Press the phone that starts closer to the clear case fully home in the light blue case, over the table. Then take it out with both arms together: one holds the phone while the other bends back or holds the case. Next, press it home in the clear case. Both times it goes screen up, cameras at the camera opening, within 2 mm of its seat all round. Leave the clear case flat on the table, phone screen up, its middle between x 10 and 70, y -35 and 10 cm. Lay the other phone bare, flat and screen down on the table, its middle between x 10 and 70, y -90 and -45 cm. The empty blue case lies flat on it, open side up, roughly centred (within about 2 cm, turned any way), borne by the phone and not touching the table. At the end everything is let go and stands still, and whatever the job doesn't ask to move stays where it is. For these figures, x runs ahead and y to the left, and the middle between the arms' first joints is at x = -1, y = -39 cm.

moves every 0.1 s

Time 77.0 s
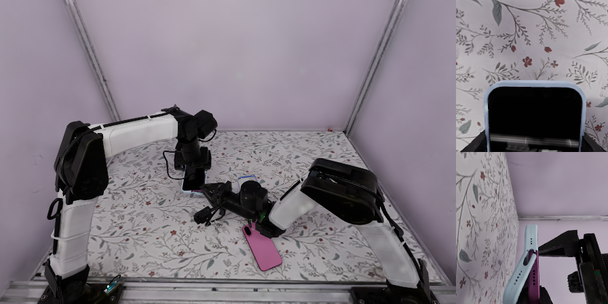C541 R476638366414502552498400501008 L469640387498596528600501502075

R500482501485499500493
R500480502484500500493
R500480502485500501493
R500484503490500501493
R499488503493500501493 L499500503
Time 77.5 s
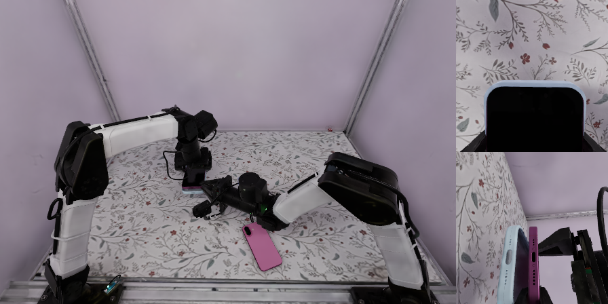C541 R476634366415510551498401515008 L470640386499596527600500502075

R499490504496499501493 L498500503
R499491504497499501493 L498499504
R499491504 L498499504
R498491503 L498499503
R498492502 L498499503
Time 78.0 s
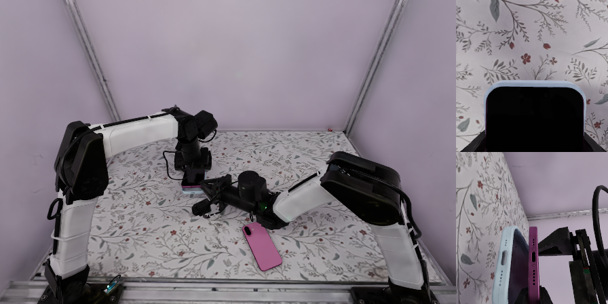C541 R476633366415511551498402518008 L470640386499596527600501502075

R498494501 L499499503
R499495500 L499500503
R499496500 L500500502
R499497500
R499497499
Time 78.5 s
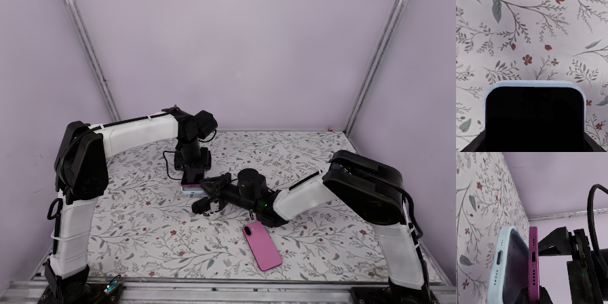C541 R476633366415512551498402519008 L469640386498596528600502502075

R499497499
R499497499
R499497499
R499497499
R500497499
R500497500
R500497500
R500497500
R500493498
R500489496
R500485491502500500493
R501483487503501500493
R502485477506501501493
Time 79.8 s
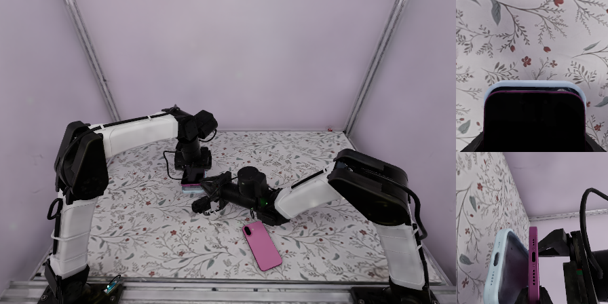C541 R476631365415514550496402520008 L470640387498596529600501502075

R502488466510501502493
R502493455513501503493
R502493450515501504493
R502491450515502505492
R503489452513502506493
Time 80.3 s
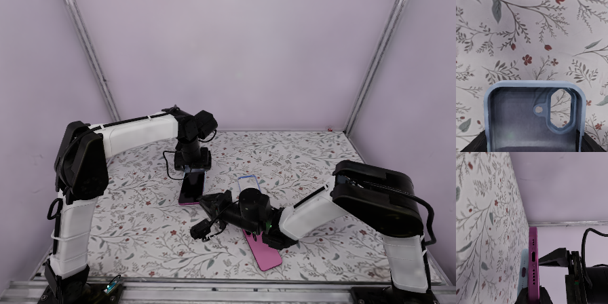C541 R476634348414511550493401511008 L469640386498596528600501502075

R512479467511502506493
R521471481509502505493
R542471494508503505493
R559474503508505506493
R574486513507509505493 L498502498
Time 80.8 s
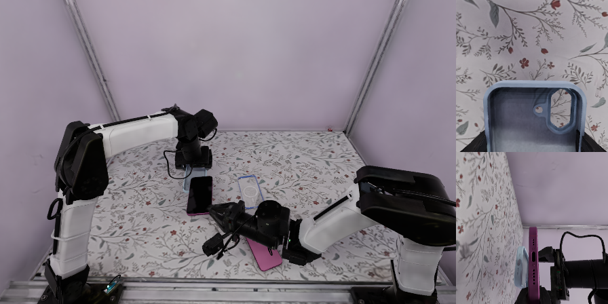C541 R487630339413508549493400505008 L470639387500596529600500502075

R581493527507513505493 L497502497
R581492541507518506493 L501501491498502501490
R580488548507520507493 L506499484498504501490
R578483552508522507493 L516502468498509501490
R577482552508522507493 L526504451498513501490
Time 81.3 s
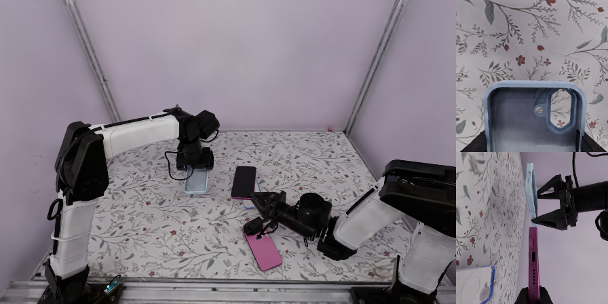C541 R518634356427509567493400506008 L473640384500596529600500499075

R577483551508522505493 L536508433498518501490
R577486549507521504493 L541508426499521500490
R577487548507521503493 L544509426500521499490
R577487547507521503493 L543511427500521499490
R576487546506521502493 L542511428500520499490
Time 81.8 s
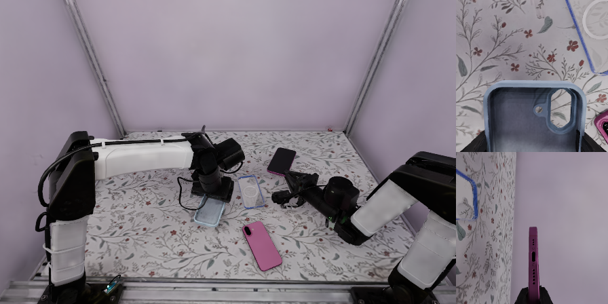C541 R549632377449506586498400506008 L490644356506596527595502470075

R575488545506520501493 L541511428499520499490
R570489543505519500493 L540509429499520499490
R564489543505517500493 L539510429499519499490
R547492535504513499493 L536513434499517500490
R534499526502510499493 L535515439498516501490
